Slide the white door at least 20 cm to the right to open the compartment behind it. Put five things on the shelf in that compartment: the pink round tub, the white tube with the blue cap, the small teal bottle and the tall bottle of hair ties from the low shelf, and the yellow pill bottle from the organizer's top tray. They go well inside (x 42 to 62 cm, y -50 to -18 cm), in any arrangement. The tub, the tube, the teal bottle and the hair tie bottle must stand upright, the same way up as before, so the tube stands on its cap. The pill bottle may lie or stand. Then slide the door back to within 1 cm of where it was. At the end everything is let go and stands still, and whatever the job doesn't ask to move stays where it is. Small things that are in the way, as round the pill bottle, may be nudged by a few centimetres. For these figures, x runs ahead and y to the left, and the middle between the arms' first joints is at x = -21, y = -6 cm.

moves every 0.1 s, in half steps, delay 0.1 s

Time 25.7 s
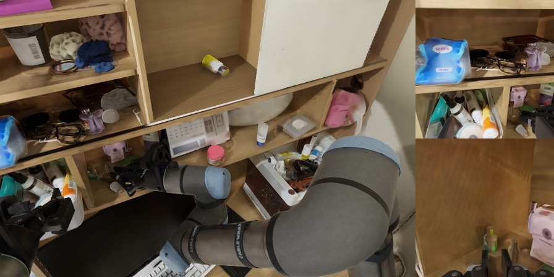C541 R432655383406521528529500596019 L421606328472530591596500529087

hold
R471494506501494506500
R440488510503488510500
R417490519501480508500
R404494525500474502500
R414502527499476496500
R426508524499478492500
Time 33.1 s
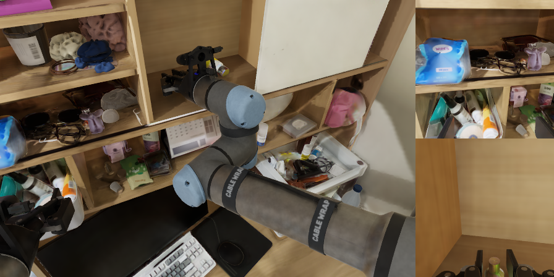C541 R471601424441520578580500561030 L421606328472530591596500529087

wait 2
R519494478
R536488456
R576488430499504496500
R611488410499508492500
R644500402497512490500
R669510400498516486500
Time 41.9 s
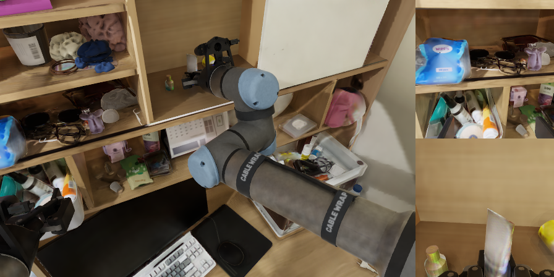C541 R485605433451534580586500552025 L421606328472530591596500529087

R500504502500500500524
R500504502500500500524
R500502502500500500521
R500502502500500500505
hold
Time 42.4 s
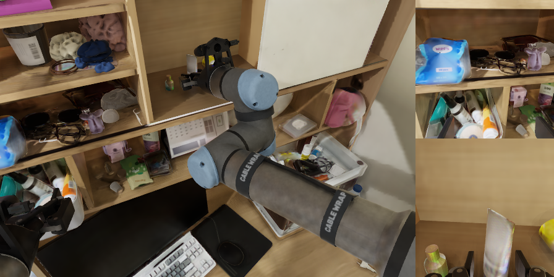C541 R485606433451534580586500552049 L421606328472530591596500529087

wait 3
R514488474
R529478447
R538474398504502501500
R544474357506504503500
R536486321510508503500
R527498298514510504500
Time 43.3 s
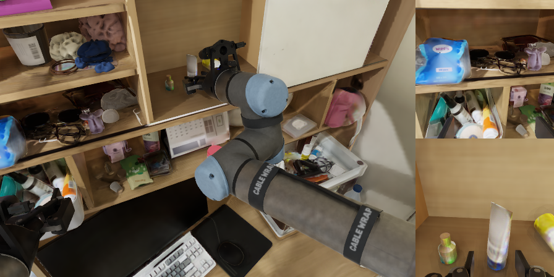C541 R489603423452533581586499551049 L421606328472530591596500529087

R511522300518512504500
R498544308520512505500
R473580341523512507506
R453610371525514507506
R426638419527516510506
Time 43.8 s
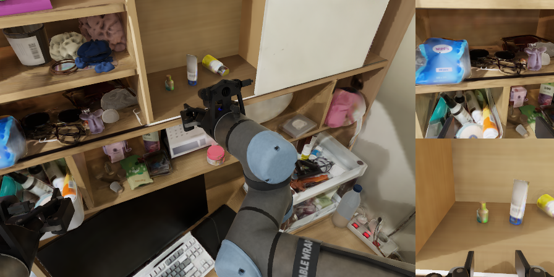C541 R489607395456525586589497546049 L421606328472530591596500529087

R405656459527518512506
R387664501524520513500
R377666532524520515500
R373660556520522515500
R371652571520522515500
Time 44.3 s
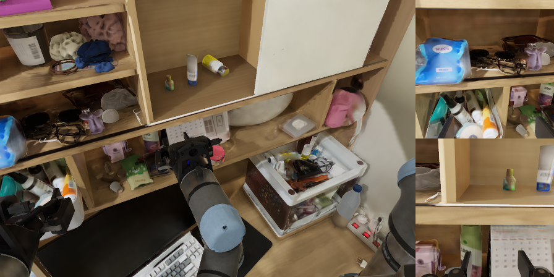C541 R474629390463510592593497537055 L421606328472530591596500529087

R391624578515520512500
R412596581511518508500
R441564561507514505500
R466538542504508503500
R483520524
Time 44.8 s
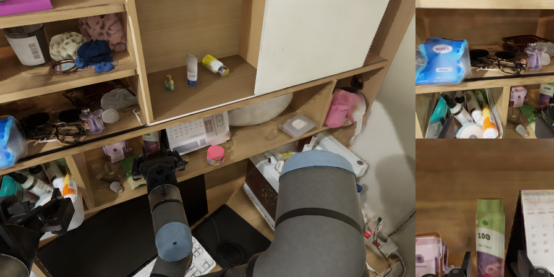C541 R459646400472501596596500528055 L421606328472530591596500529087

R492510511
R497504506
hold
hold
hold
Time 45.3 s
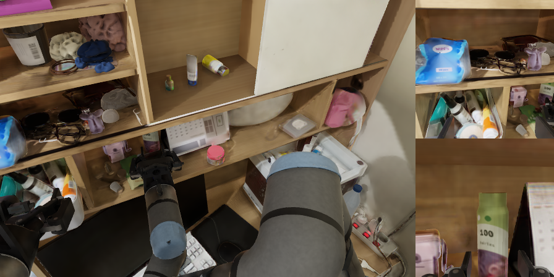C541 R457648402473501596596500527055 L421606328472530591596500529087

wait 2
R492492529506506501500
R484484558510512501500
R479482578512520502500
R476484588514526504500
R479490578510524503500
R483494566508520503500
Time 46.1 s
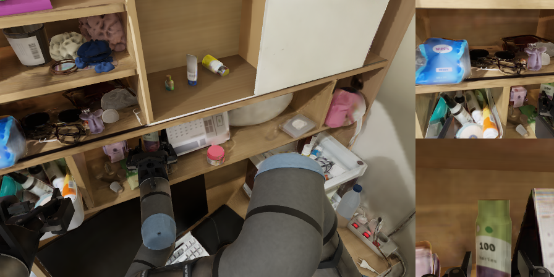C541 R455646410480496598598500520055 L421606328472530591596500529087

R489496551504514501500
R493498539502508500500
R497500526
R498500516
R499500508500502500460
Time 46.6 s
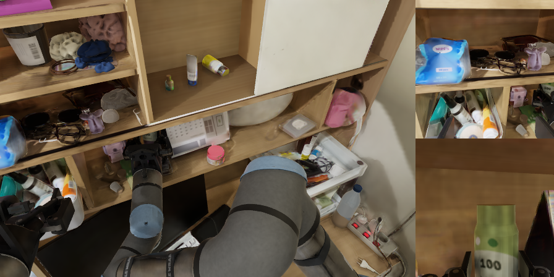C541 R453645418487493599599500513055 L421606328472530591596500529087

R499500504500500500460
R496488499502500500460
R496476497504498501490
R488462486510492501460
R479448473516486502460
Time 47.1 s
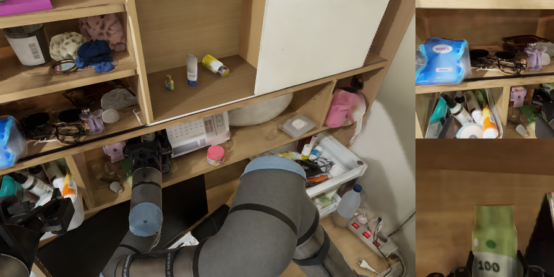C541 R452644419487493599599500513046 L421606328472530591596500529087

R483446461516480502460
R488448452514478502490
R495462461510482501490
R500474472506488501490
R500484482502494500490
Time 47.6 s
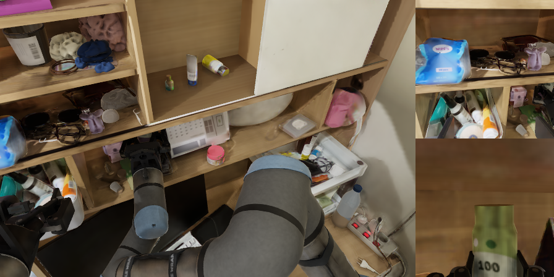C541 R450638414478486597598499522046 L421606328472530591596500529087

R501492490
R501494494
R501496496
hold
hold
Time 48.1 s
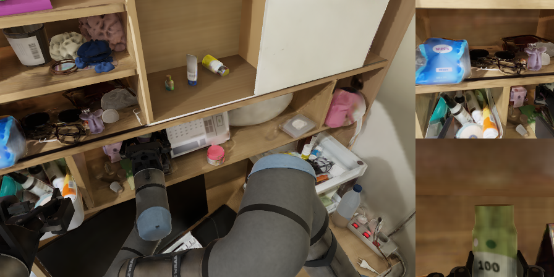C541 R451636412476485596597499524046 L421606328472530591596500529087

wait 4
R515498476498496500490
R531494452496494499490
R558494413496488499490
R579494381496484501490
R598498358498482502490
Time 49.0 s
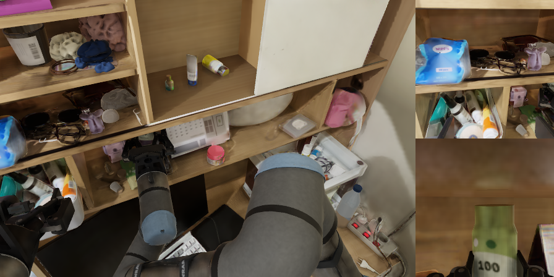C541 R454636407474487596597499526046 L421606328472530591596500529087

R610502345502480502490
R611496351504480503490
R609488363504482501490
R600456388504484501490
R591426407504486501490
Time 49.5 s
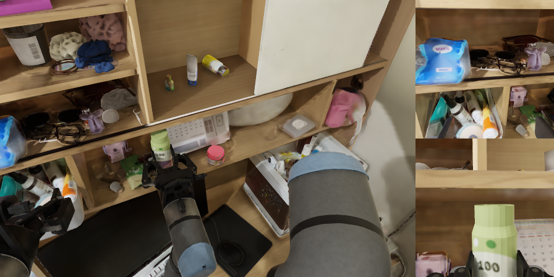C541 R469635385465486593594500535044 L421606328472530591596500529087

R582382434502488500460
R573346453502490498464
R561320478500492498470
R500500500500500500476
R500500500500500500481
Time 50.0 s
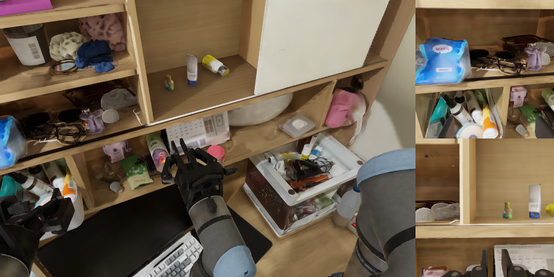C541 R480617376460485590591500541016 L421606328472530591596500529087

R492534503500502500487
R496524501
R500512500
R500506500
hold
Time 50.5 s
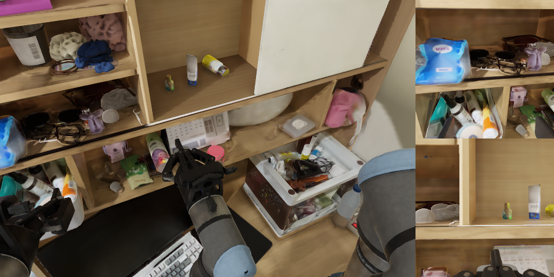C541 R480619376460485591592500540000 L421606328472530591596500529087

hold
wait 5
R492520503486498496540
R483540506473496490540
R470572510452498481540
R464594513437500473540
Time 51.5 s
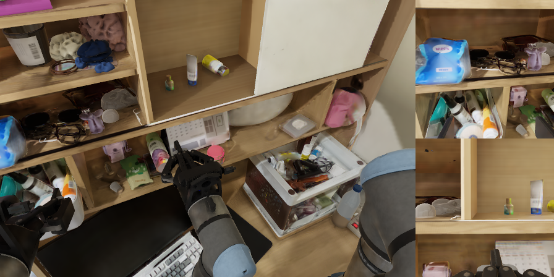C541 R479621376459490591591500541006 L421606328472530591596500529087

R470586512445502476540
R468598512437506473538
R468610512429510470524
R470604510433510473524
R473594508437512475516
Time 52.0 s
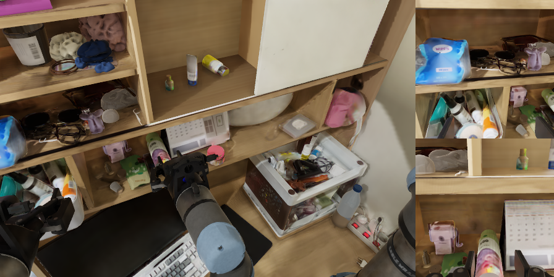C541 R473635378460523589591500541054 L421606328472530591596500529087

R483570506454510482500
R492544503469508488500
R498522502483504494500
R500510502490502497500
hold
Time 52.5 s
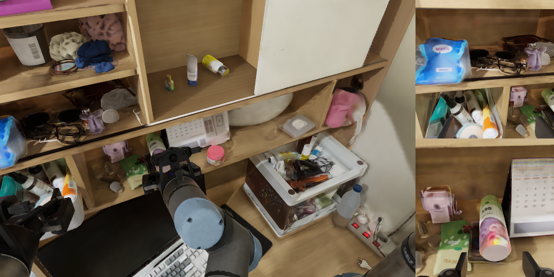C541 R470645379467546583593500537064 L421606328472530591596500529087

hold
hold
hold
hold
hold
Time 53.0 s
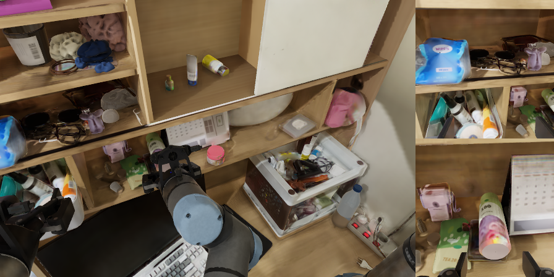C541 R470645379468548582593500536064 L421606328472530591596500529087

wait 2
R495512524
R488528547502496500500
R478542572
R470550587
R470548585502496500500
R471544577
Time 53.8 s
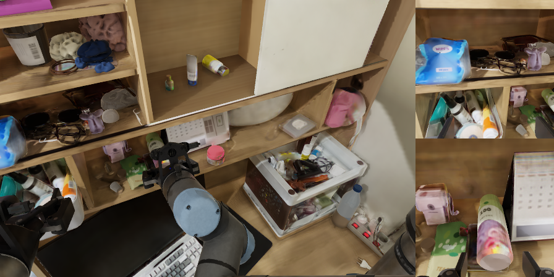C541 R468649386467547582593500538064 L421606328472530591596500529087

R478536562
R481528548
R485522536
R488516527
R492512517
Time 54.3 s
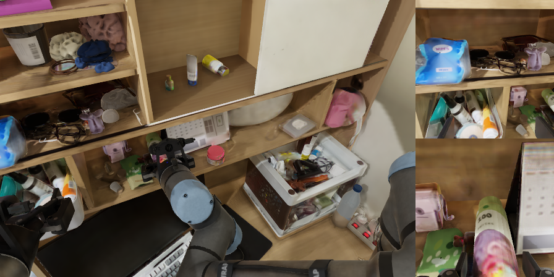C541 R464654395466546582592500539064 L421606328472530591596500529087

R494508511
R497506506498500500460
R497504504498500500460
R500490498500498500460
R501478494
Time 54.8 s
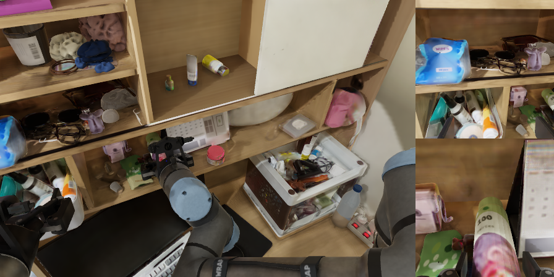C541 R464655397466547582592500539058 L421606328472530591596500529087

R504466484506496503460
R507456475511496506460
R507464477509496505460
R507476481508498503460
R504486488
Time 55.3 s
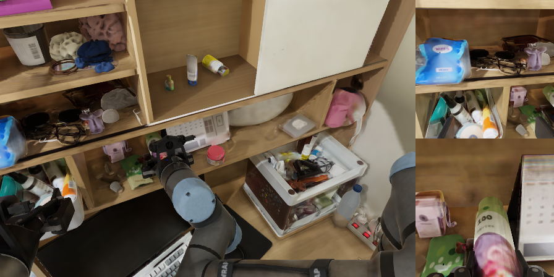C541 R464650395464544582592501540046 L421606328472530591596500529087

R503494492
R501496496
hold
hold
hold
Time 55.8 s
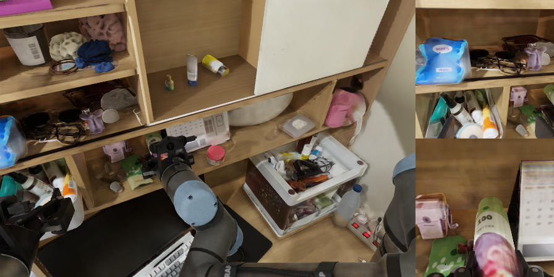C541 R465649393463542583591500540046 L421606328472530591596500529087

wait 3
R507496475508494501490
R515488452514490504490
R520480424531478510490 L527504512496504487481
R525474406545470514490 L553510523493506475481
R526470397556462520490 L599518544490510456481
R527466393564458523490 L635524561486514442490
R527464393567456527490 L664530575479514433495
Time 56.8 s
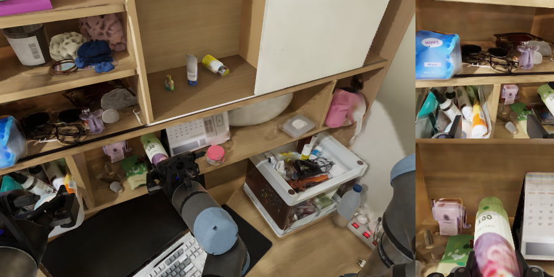C541 R467646383451526583586497551046 L426607330477535591596492527070

R527462391568456531490 L683534583474514426500
R527458393568456537490 L688538586469512427500
R526452395567458541490 L686538588467510431500
R524454408559464540490 L655540581471508446500
R521454420551468537490 L623540577475504458500
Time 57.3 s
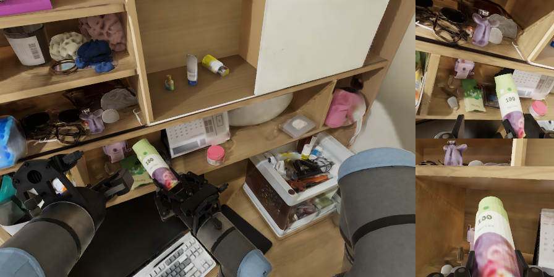C541 R470640367432489572573490567046 L452613343499551586589461524068

R518468444537478527490 L581530555483502474500
R513478463524486517490 L550522537490502485500
R507488481513492510490 L526512520495500491500
R503494490507496505490 L513506510
R501498496 L505502505
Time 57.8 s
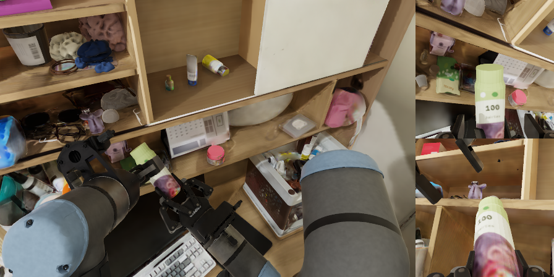C541 R472635359427467560567487573046 L464617350508557582583451526068

L504500503
hold
hold
hold
hold
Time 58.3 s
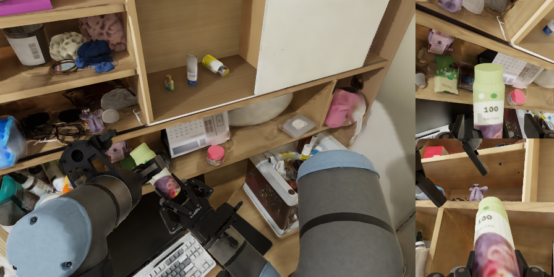C541 R472635358427466559566486574046 L465617351509557581582450527068

hold
L499516522
L500532542
L502546563502500498500
L502554575
L505552571
L503546565
L505538551
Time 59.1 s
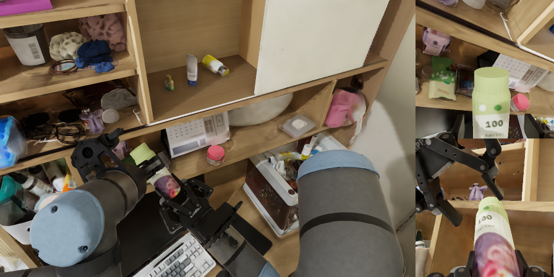C541 R472635359427466559566486573046 L465623359509557582582449526068

L505530541
L504522531
L503518525
L502512516
L501508510
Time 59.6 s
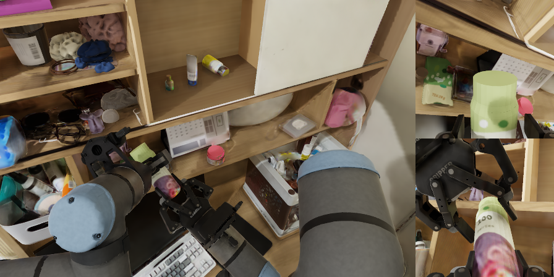C541 R472635359427466559566486574046 L466627366509556582582449526068

L499504506500500500460
L500502502500500500460
L500500500500500500460
hold
L500500500500500500460
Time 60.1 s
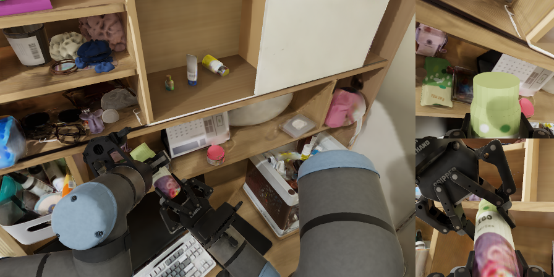C541 R472635359427466559566486573046 L466628367509556582582449526050

L500500500500500500460
L500500500500500500460
R500500500500500500530 L500500500500500500460
R500500500500500500530
R521510483500500500530
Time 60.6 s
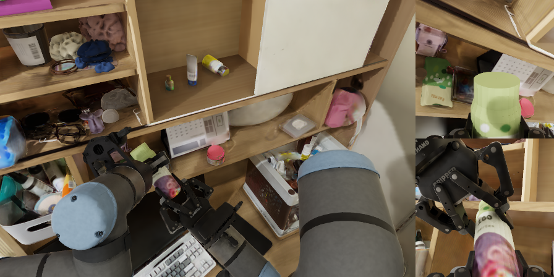C541 R472635359427466560566486573046 L466628367509556582582449526047

R543520465500500500530
R568532459496502497527
R586538459493504495512
R598544495482510487500 L515474506507498507490
R607546531470516480500 L530450514514494516490
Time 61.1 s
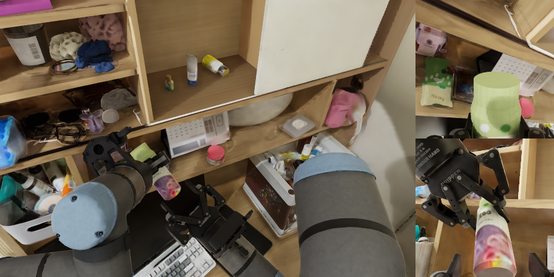C541 R477638354427467560566486574076 L466628367509556582582449526047

R614550580456522470500 L553410525524488531490
R621554619444528464500 L570380536533484543490
R625558648437534461500 L583358541537478553490
R629560663431538460500 L591344545538476562490
R627560666428540462500 L595336545535472567490
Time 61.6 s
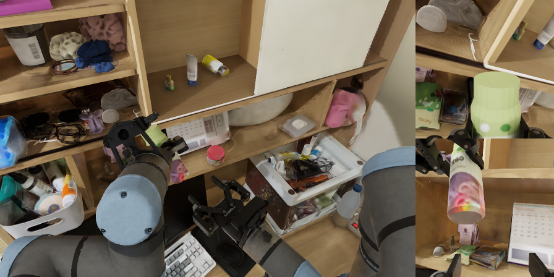C541 R493644364430489571572491569076 L472617370497548588587458525047

R621558666428542466500 L597334545533468571490
R595550648441536474500 L591344545527468568490
R569544628452528481500 L583358543521466565490
R545530589469520490500 L560392546515472552490
R525518556483512494500 L538424549509478540490
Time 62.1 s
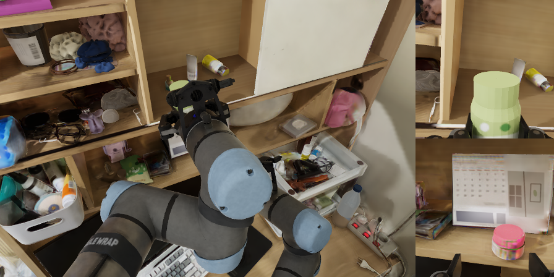C541 R509654389447528580583499555076 L486591379468524592593488536047

R514510532490506497500 L521454539505486525490
R508506517496504497500 L510476528502492514490
R505502509 L504488515501496506490
R503502504 L503496508
L501498504
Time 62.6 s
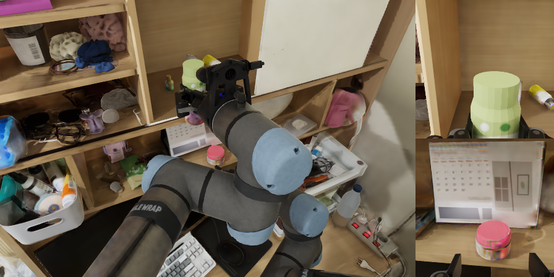C541 R512655394451534580585500552076 L490584384458517589591500542047

hold
hold
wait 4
R485508520 L486504526
R472518541 L472506555
R461526561 L450510600
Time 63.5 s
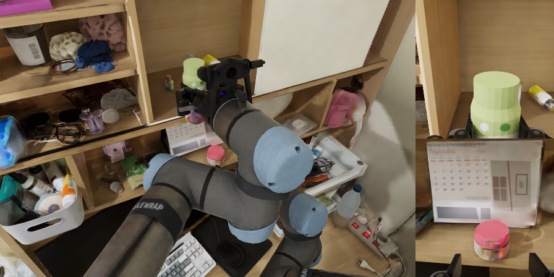C541 R512656395451534580586500552076 L490583385458517589591500542047

R456530575 L433512638
R458528571 L430512646
R463526566 L430514646
R471520553 L439516621
R476516541 L450516598
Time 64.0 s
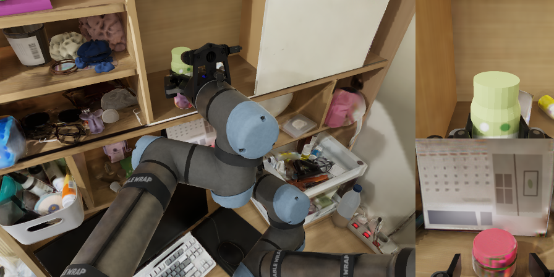C541 R506660404451534580586500552076 L481585403458517589591500542047

R482512532 L464520572
R487510524 L475522549
R490506517 L484522530
R494504511 L489520519
R497502506500500500460 L493514509
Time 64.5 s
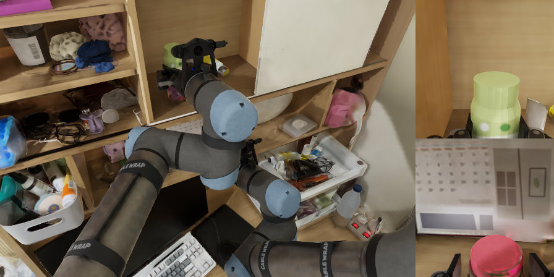C541 R503662409451534580586500552076 L477588413458517589591500542047

R499500504500500500460 L495510505
R503476496500500500460 L497508504500500500517
R505454491 L498506502500500502517
R513430480500502500460 L498504502500500502517
R518414468500502500460 L498504502500500500517
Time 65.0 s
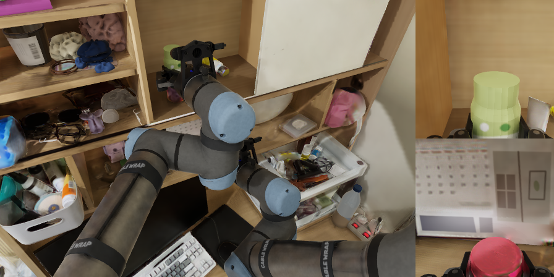C541 R503660409451534580586500552056 L476589414458516589591500542049

R516428472500502500460 L498502502500500500512
R513448478500502500460
R508470487
R505486493
R503494496
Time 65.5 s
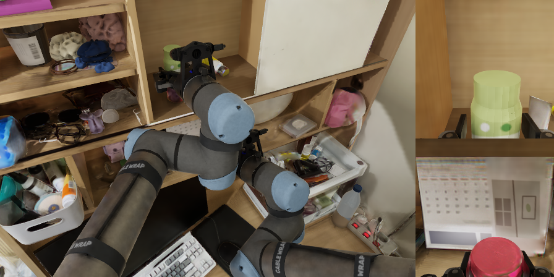C541 R505650406452534581586500551056 L476590415458516589591500542063

hold
hold
hold
hold
hold
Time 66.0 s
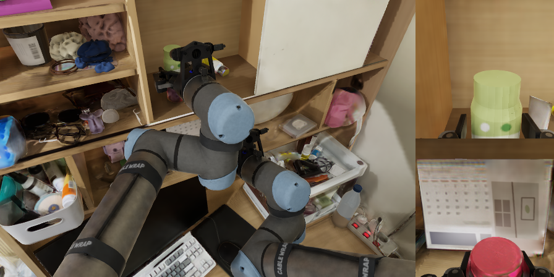C541 R505650405452534581586500551056 L476590415458516589591500542063

hold
R508474487 L514494470
R516446474500502500490 L526492441
R527400453500504500490 L524496394500496500500
R537360438500506502490 L517500359500494500500
R541326435500508502490 L480512332498494500500
R543302435500510502490 L446522315496496497500
R534300456500510500490 L410532312494500497500
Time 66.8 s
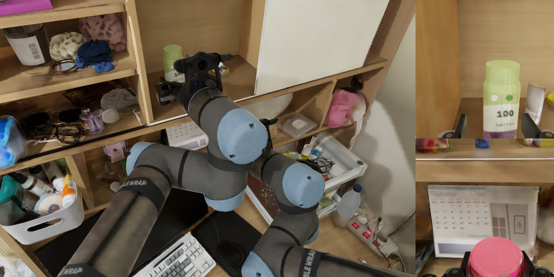C541 R509635399454534582587500549056 L478590399457517589590500544063

R525302477500510500490 L384538311493504495500
R508332515500508500490 L366542314491508495524
R492362545500506500490 L355544317491510495524
R469404593 L351546320491512495524
R450438630500504500490 L348548322490514497524
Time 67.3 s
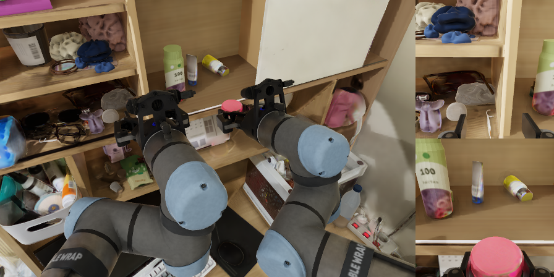C541 R511608397458534584589501545056 L460595372459521589591500542071

R442472644 L346548322490516497510
R442494646 L346548324490516497500
R451506623 L350548326490516497500
R460514602 L353548331490514497500
R472520571 L375542352490512497500
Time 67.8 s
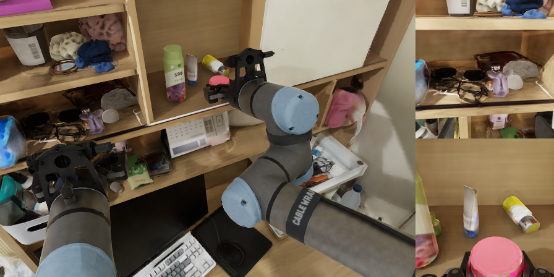C541 R504603416459535584590500543056 L436601346467527590594500535087

R481524550 L396536373492510497500
R488522529 L431526412494508497500
R494520517 L459518444496506499500
R497514510 L478510471
R497508506 L490506485
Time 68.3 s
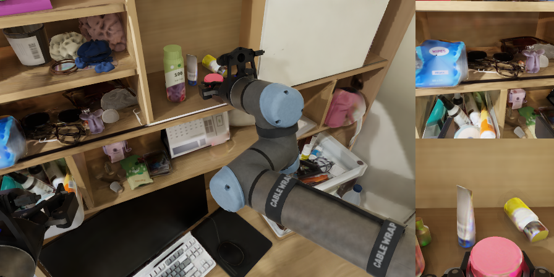C541 R501607424459534585590501543056 L422605329472531591595500530087

R500508502500502500517 L495504493
R500504502500502500517 L499502496
R500504500500502500517
R500504500500500500517
R500504500500500500517
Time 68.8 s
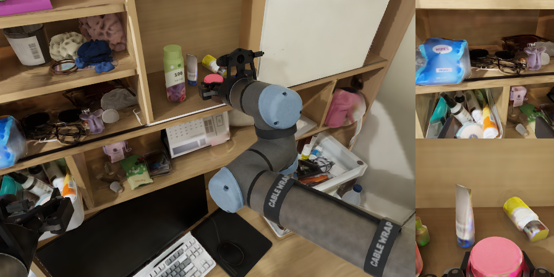C541 R501607424460534585590501543064 L421606328472531591596500529087

hold
hold
hold
hold
hold
